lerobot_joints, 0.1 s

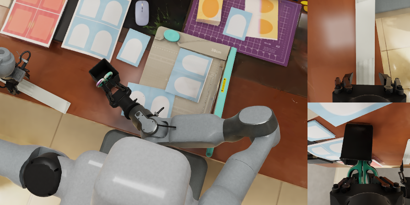R joints 6 72 -92 106 -114 -6 -43, 370 243 145, 49 79 -38, -87 48 -12, 22. L joints 131 -1 -63 -90 9 -7 51, 275 572 38, 0 0 -100, -99 15 0, 65. Camera 35 -58 1589, 21 7 -97, 31 -95 0
{"right_j1.pos": 5.9, "right_j2.pos": 71.9, "right_j3.pos": -91.9, "right_j4.pos": 105.9, "right_j5.pos": -113.6, "right_j6.pos": -5.9, "right_j7.pos": -42.9, "right_grip.pos": 24, "left_j1.pos": 131.0, "left_j2.pos": -0.6, "left_j3.pos": -63.1, "left_j4.pos": -89.6, "left_j5.pos": 9.4, "left_j6.pos": -7.1, "left_j7.pos": 51.0, "left_grip.pos": 73}

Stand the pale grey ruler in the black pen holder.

{"right_j1.pos": 5.5, "right_j2.pos": 72.1, "right_j3.pos": -92.1, "right_j4.pos": 105.3, "right_j5.pos": -113.8, "right_j6.pos": -6.2, "right_j7.pos": -42.8, "right_grip.pos": 0, "left_j1.pos": 131.0, "left_j2.pos": -0.6, "left_j3.pos": -63.1, "left_j4.pos": -89.6, "left_j5.pos": 9.4, "left_j6.pos": -7.1, "left_j7.pos": 51.0, "left_grip.pos": 74}
